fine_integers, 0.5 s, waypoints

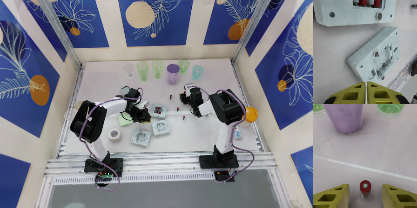R 437 -175 29, 83 21 -52, 25 -97 0, 34. L 231 61 59, -15 -65 -75, -15 -73 66, 0. Camera -203 24 971, 52 -1 -86, -3 -100 -1
43736,-17502,2887,-26136,-3250,-14772,3371,23081,6099,5854,24066,-2544,-1104,0

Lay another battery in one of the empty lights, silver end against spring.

43736,-17502,3887,-26301,-3121,-14737,0,23043,6119,5804,24068,-2573,-1111,0
